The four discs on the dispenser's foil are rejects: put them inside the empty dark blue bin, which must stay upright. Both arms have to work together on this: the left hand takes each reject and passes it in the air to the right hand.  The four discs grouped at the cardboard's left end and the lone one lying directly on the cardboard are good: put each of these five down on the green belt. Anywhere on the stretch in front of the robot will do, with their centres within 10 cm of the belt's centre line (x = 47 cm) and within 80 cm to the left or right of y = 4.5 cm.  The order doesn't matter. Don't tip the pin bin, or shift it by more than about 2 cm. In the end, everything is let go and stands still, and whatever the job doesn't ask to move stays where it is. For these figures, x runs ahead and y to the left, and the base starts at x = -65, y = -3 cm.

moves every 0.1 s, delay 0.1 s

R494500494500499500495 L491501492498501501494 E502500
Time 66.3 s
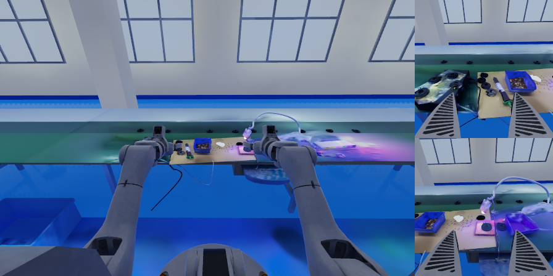C527 R562610444499541591600500501119e552592286 L448610445498542591600502502119e436591288 E500527

R487500487500499500495 L483501484497503502494
R476502478501494498491 L473502476491508504489
R470503471501490497494 L468504471485512507493
R466505464502485495491 L460499470483513509489
R461505460503482494495 L461497471483514510493
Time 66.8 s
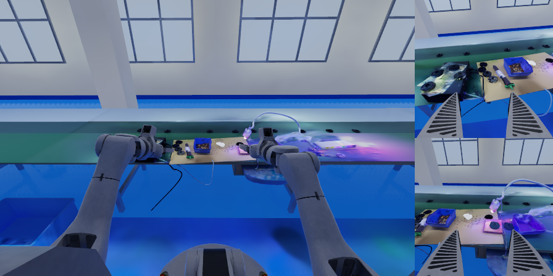C527 R550609434488538592599497514105e556596277 L439613433509558581598507484102e420581289 E500527

R460505458503481493492 L458496472484514510489
R459504457503481493494 L455496472484513510493
R459504457503481494491 L452496472483512511489e442408506
R458504456503480494495 L446492474484511512493e459407508
R458504456503480493492 L444484479486511511490
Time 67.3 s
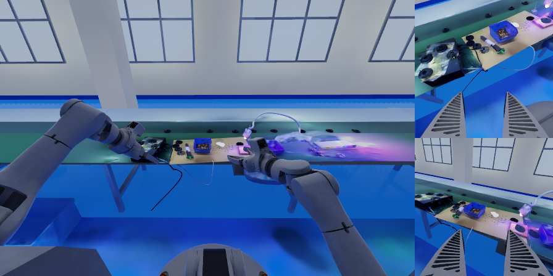C527 R530609413463535586588485545091e570601262 L425617415517583554588512454084e394550294 E500527

R457503456504480493494 L450482479486512510494
R458503457504481494491 L453479482487512509489
R458503457503481494495 L459478483487513508493
R462503461503482494492 L464480482487514508489
R466502465503484495494 L467483482486514507493
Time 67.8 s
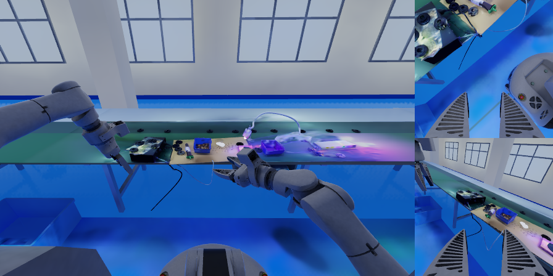C527 R510609393440535572567473569077e582600254 L404617399512597522572507431067e392521301 E500527

R473502472502489496500 L470487482488512506500e516460518
R477501476501493497500 L472485484491511506500
R483501482500496499500 L479480494497507503500
R488502486 L486483499500503501500e502481498
R494503492 L494494498
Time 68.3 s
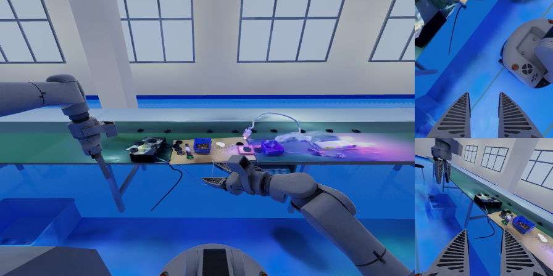C527 R500609383433536565557469576073e586599251 L392615389506600504561500420063e397508307 E500527

R497502497 L498495502
L500498501
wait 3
B505500500
B510500499
B515500500
B519500500
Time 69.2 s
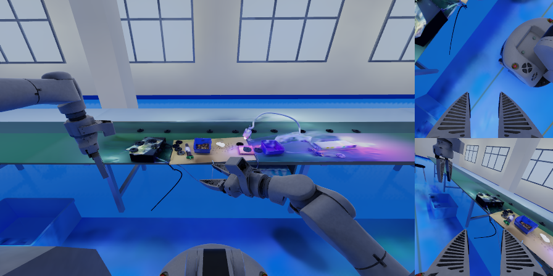C527 R499610383433536565557469576073e586599252 L391614390506600505561501421063e397506307 E500527

B521500500
B522501500
B522501500
B522501500
B522501500
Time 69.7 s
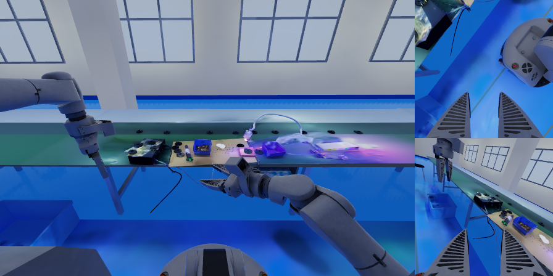C527 R497610383434536566558469575073e582599250 L389614391506600505560501420063e394507308 E500527

B522501500
B522501500
B522501500
B522502500
B522502500
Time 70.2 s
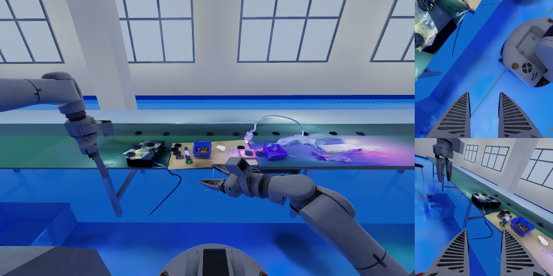C528 R499613384434536565558469576073e585602252 L391617392506600505560501420063e396510308 E500527

B522502500
B522502500
B522502500
B522502500
B522502500
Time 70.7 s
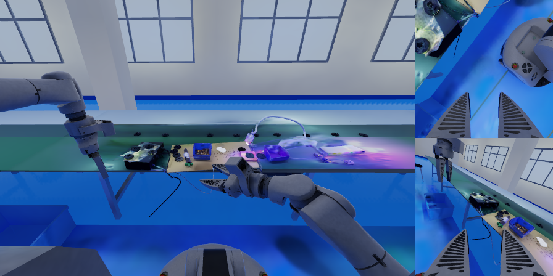C528 R495609385434536566558469575073e580598252 L387614393506600505559501420063e392506310 E500527

B522502500
B522503500
B522503500
B522503500
B522503500
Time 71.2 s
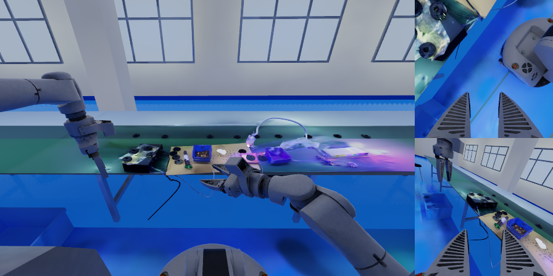C527 R501609381434536566558469575073e585599249 L393614390506600505560501420063e397506307 E500527

B522502500
B522502500
B522502500
B522502500
B522503500
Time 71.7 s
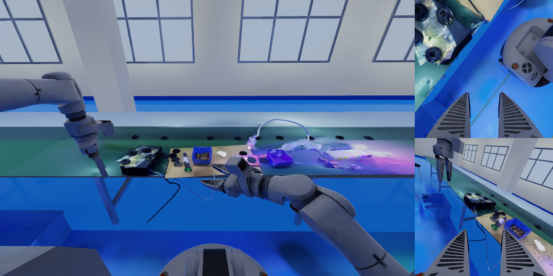C527 R499610384434536566558469575073e584599251 L391614392506600505560501420063e395507309 E500527

B522503500
B522503500
B522503500
B522502500
B522502500
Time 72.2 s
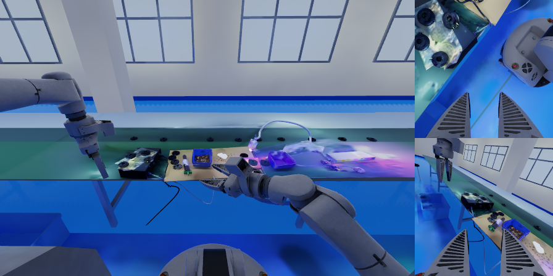C527 R497605385434536565558469576073e583594253 L389609393506600505560501420063e394502309 E500527

B522502500
B522502500
B523502500
B523503500
B523503500
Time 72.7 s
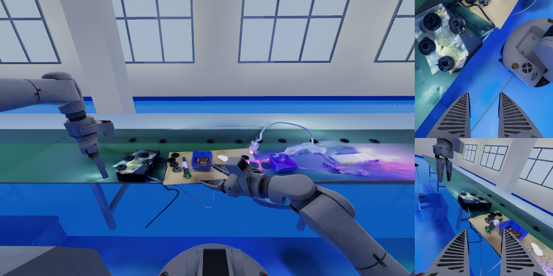C528 R500611382435536567559469575073e583600248 L392615392506600505559501419063e396507308 E500527

B522503500
B522503500
B522502500
B522502500
B522502500
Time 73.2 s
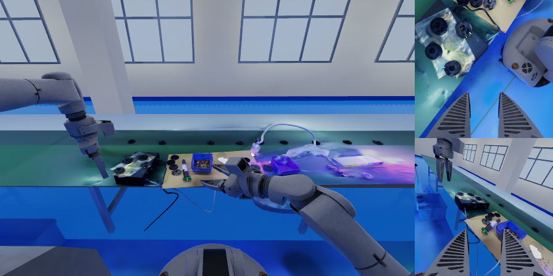C528 R499612381433536565558469576073e585601249 L391616388506600505560501420063e396508305 E500527

B522502500
B522503500
B522503500
B522503500
B522503500
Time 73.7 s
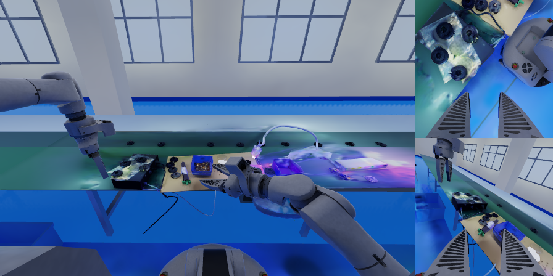C528 R500609382434536566558469575073e585598249 L392613390506600505560501420063e397506307 E500527

B522502500
B522502500
B522502500
B522502500
B522503500
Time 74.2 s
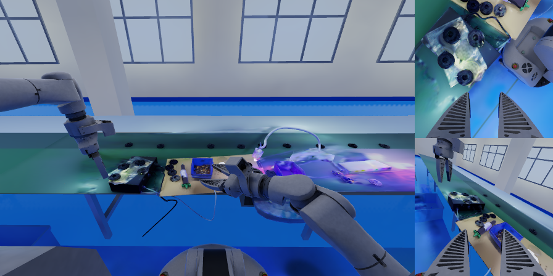C528 R502611380434536566558469575073e586600247 L394615388506600505559501420063e398507305 E500527

B522503500
B522503500
B522503500
B522502500
B522502500
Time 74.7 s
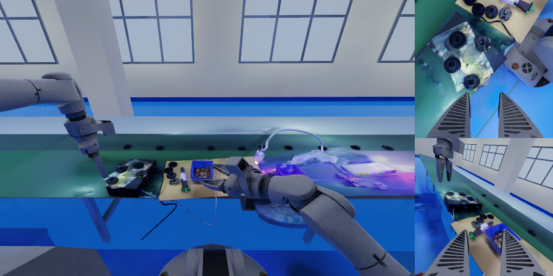C529 R499614380433536565558469576073e585603248 L391618388506600505560501420063e396511305 E500527

B522502500
B522502500
B522503500
B522503500
B522503500
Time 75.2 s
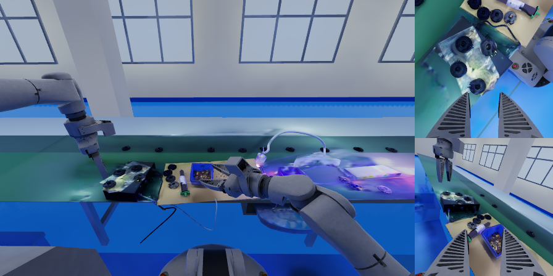C528 R500610382434536565558469576073e586599250 L392614390506600505560501420063e397507306 E500527

B522503500
B522502500
B522502500
B522502500
B522502500
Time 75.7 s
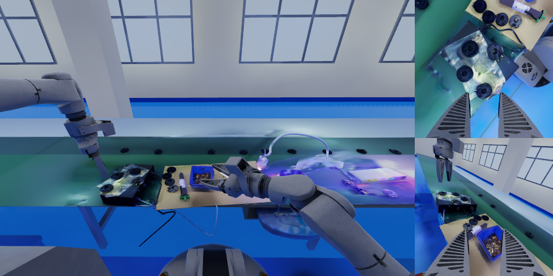C528 R501610378433536565557469576073e588599247 L393614385506600505561501421063e399507301 E500527

B522503500
B522503500
B522503500
B522503500
B522502500
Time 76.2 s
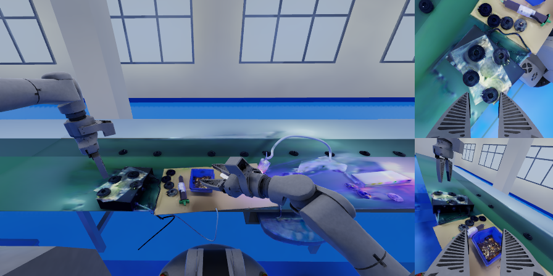C528 R501612385435536567560469574073e583601250 L393616395506600505558501419063e396509312 E500527

B522502500
B522502500
B522502500
B522502500
B522503500
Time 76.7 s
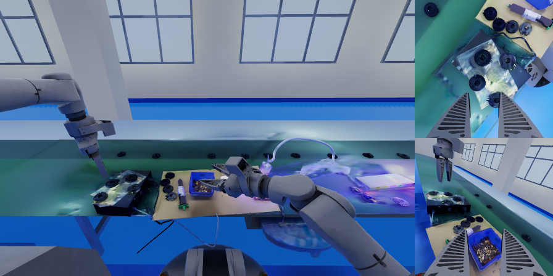C527 R500610383434536566558469575073e585599250 L392614392506600505560501420063e396507309 E500527

B522503500
B517503500
B512502500
B508502500
hold
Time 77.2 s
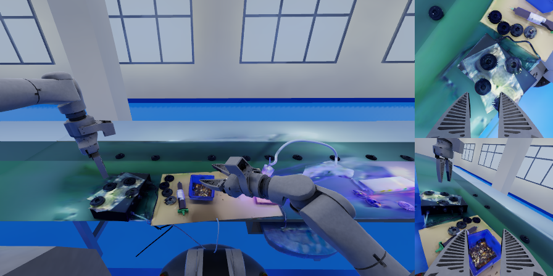C528 R500614381433536565557469576073e587603250 L392618387506600505561501421063e398511304 E500527

hold
hold
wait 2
L500509501
L500517501
L501524500
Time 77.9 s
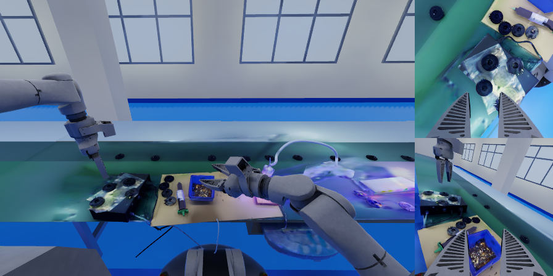C528 R500611382434536566558469575073e585600249 L392618390506600505560501420063e397509307 E500527

L501527500500500499500
L501523500
L500519500e506500507
L501510500e506496506
L500497506
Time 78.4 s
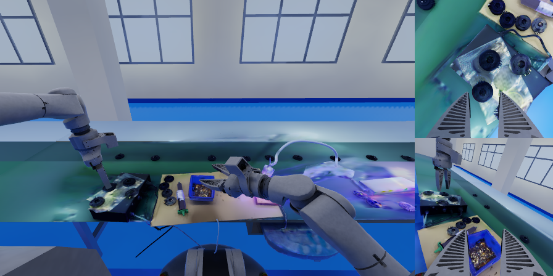C528 R500611382434536566558469575073e585600249 L392628390507600505560500420063e398512309 E500527

L501496504
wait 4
L500503500
L500505499
L499507498
L499506498
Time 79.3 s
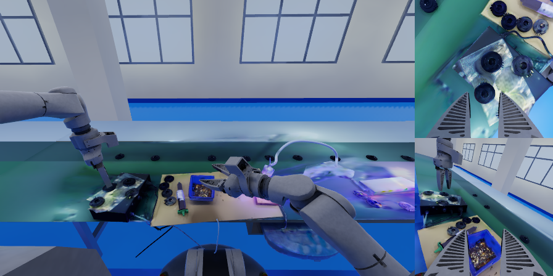C528 R500611382434536566558469575073e585600249 L392629391506600506560501420063e399512310 E500527

L499507499
L500507500e504498504
L500507500e505497504
L500501504
L500502503
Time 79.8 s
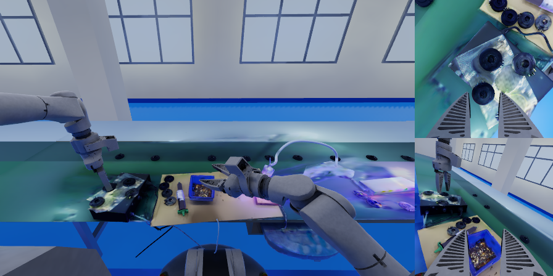C528 R500611382434536566558469575073e585600249 L392632390507600505560500420063e400512311 E500527

L500505501
L500507500
L500506500
L500506500
L501506501
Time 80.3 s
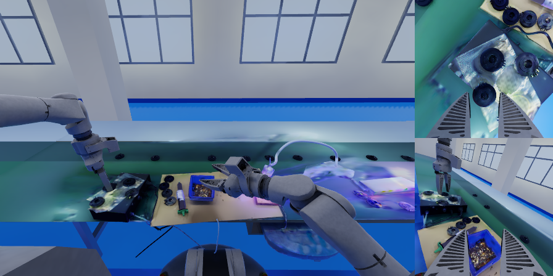C528 R500611382434536566558469575073e585600249 L391634390506600505560500420063e400512311 E500527

L501507501e505499504
L501505500e505497504
L500500500
hold
hold
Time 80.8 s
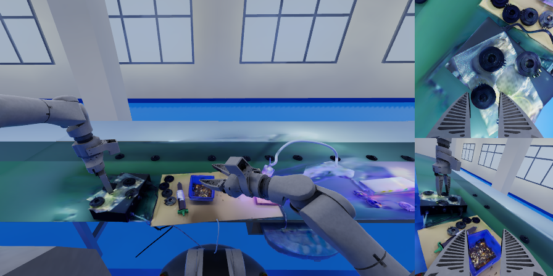C528 R500611382434536566558469575073e585600249 L392636390507600505560500420063e401512312 E500527

hold
hold
L500500499499499500467
L500500500499499500467
L499501501500500500480
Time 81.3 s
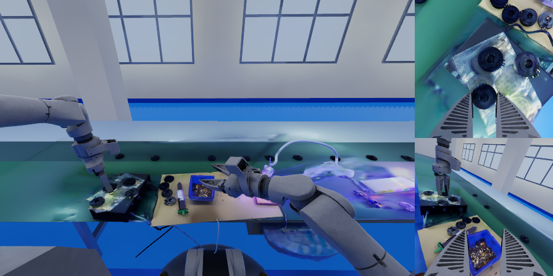C528 R500611382434536566558469575073e585600249 L392636390507600505560500420051e401512312 E500527

L500501499500500500480
L500500500500500500480
hold
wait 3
L501489500
L501477500
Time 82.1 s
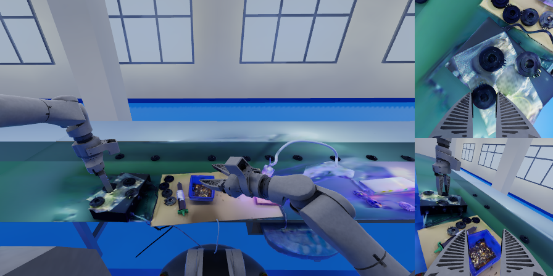C528 R500611382434536566558469575073e585600249 L392635389507600505560500420051e401511311 E500527

L514467502500499499490
L527464502501499498490
L548471502502497496490
L562479502503495494490
L567488500503495494490
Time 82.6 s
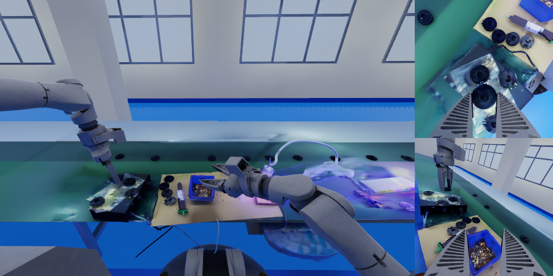C528 R500611382434536566558469575073e585600249 L410622390512599507563498423051e399505309 E500527

L567492499503495494490
L567496497502495494490
L567498495501496494490
L568500495501496495490
L568500495501496495490
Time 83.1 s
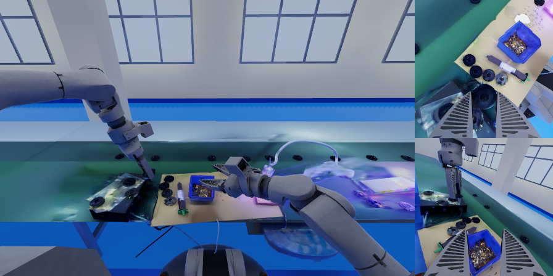C528 R500611382434536566558469575073e585600249 L446616391523596515569495428051e399506309 E500527

L568502494501496495490
L568502495501496494490
L565503495501496494490
L562502496501496495490e516502514
L553500499501497496490e518495514
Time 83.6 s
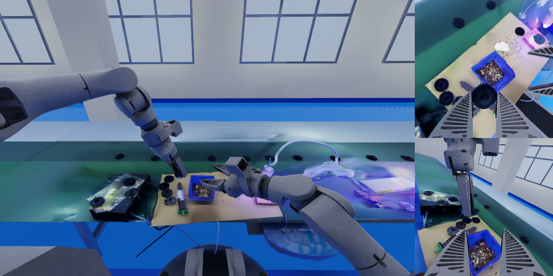C528 R500611382434536566558469575073e585600249 L479617387531593519574488434051e404512314 E500527

L546492506503498497490
L534493505
L524498502
L512499502
L505499502e504493502
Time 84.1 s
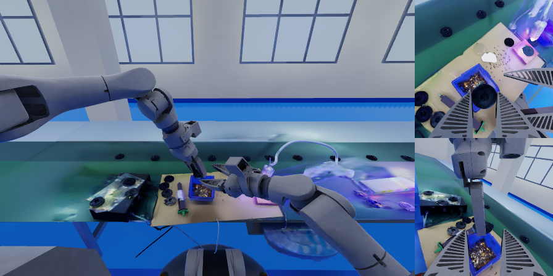C528 R500611382434536566558469575073e585600249 L493615388533592521575488435051e410511318 E500527

L502499502e503493501
L504495504
L504497503
L503498501
hold
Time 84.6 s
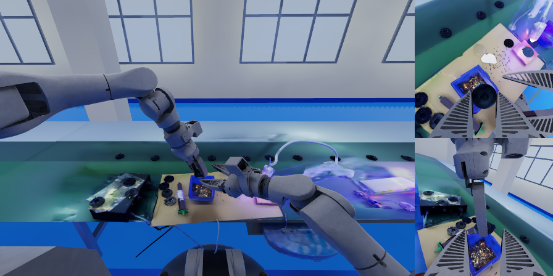C528 R500611382434536566558469575073e584600249 L494614388533592522575488435051e411509319 E500527

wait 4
R494503505
R489505509
R487505514
R487505516
R488504515
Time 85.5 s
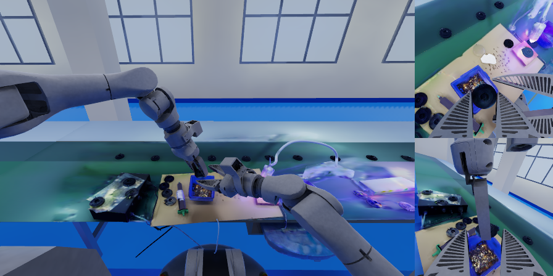C528 R495614385434537565558470576073e582601253 L494614388533592522575488435051e411509319 E500527

R490502513
R493501510
R495500508
R497499504
R498499502
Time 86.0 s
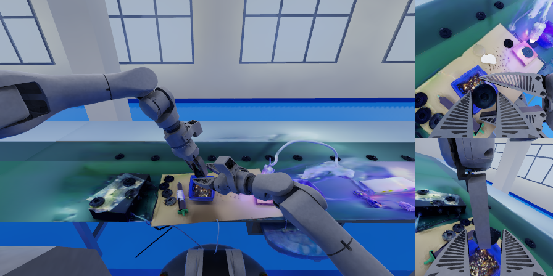C528 R492616389434537566558470575073e579601256 L494614388533592522575488435051e411509319 E500527

R499499501501500499460
R500499501501500499460
R499499501501500500475
R499499500501500500476
R499499500500500500476
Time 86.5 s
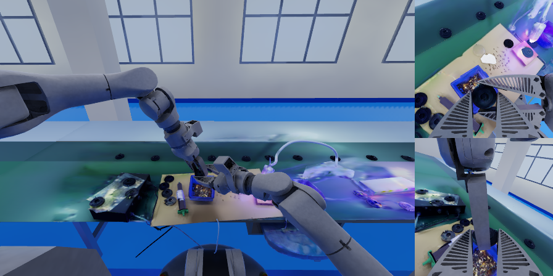C528 R492616389434536566558469575055e579601257 L494614388533592522575488435051e411509319 E500527

hold
hold
hold
hold
L500501500500500500514
